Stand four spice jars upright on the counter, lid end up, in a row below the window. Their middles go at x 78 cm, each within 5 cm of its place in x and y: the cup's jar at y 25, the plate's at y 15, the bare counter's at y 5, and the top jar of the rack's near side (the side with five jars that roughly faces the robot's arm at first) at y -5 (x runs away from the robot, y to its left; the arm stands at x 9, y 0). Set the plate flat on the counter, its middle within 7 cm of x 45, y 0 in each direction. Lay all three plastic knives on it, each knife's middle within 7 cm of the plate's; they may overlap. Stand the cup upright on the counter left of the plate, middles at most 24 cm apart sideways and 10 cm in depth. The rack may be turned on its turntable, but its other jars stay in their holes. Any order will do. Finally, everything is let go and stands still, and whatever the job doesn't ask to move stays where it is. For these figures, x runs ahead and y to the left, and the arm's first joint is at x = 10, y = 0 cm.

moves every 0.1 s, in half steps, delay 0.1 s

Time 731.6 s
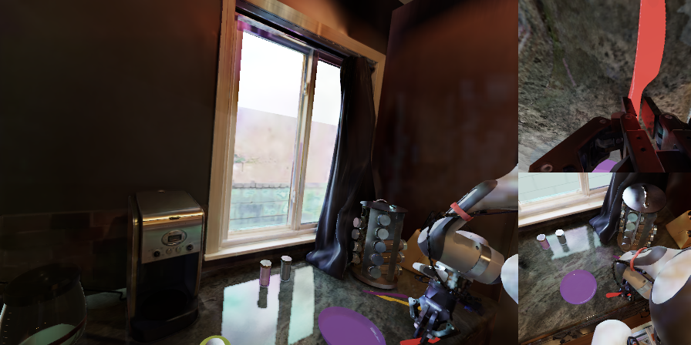C505 R632632391458590487528500404016e661476335

R495458504
R497444500
R503440490
R510460483495496496490
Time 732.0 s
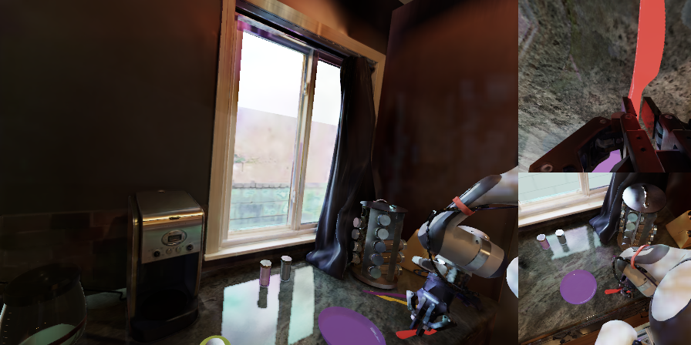C505 R630626394455589490526503404016e660474331

R512482476495494496490e440476489
R509498474495494496490
R504502478496494498490
R502502479497496500490
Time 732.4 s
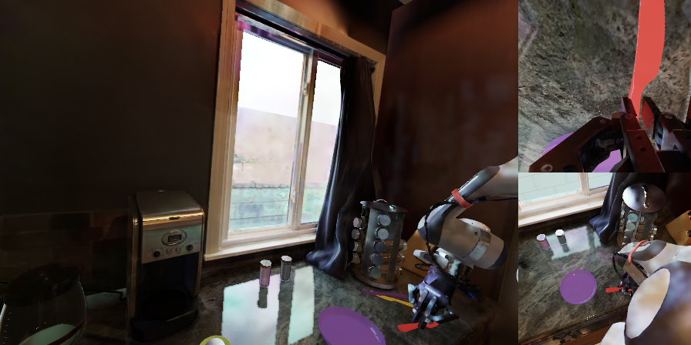C505 R631622394456589490526502404016e655471328

R502502482
R502502486
R501500492
hold
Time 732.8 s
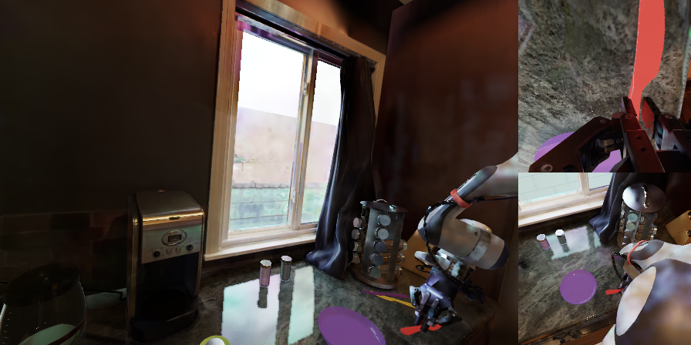C505 R632622392457589488528501404016e653471328

hold
hold
hold
hold
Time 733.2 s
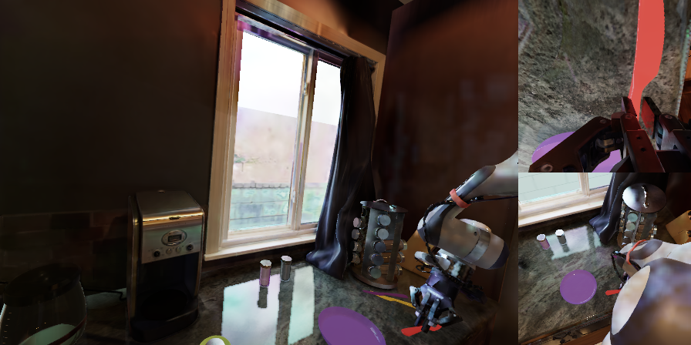C505 R632622391457589488528500404016e651470328

R477500492495500494490
R454498484493500487490
R432498477492500481490
R423502479492502479490
R422504484493502480490
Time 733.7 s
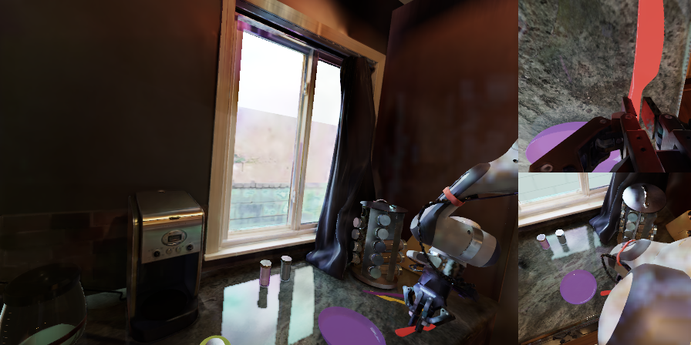C505 R624621389460590484529497404016e649469327

R423504492497504485490
R422502502499506488490
R418500510501508494490
R413500516502508499490
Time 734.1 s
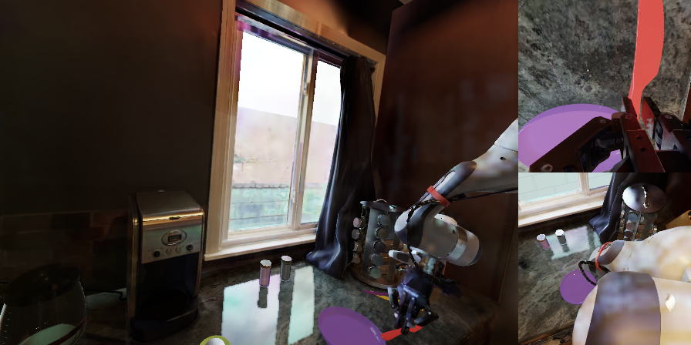C505 R611621387465592481529492405016e644469328

R411500520503508500490
R412500524502508503490
R415498532504508505490
R419498538505508506490
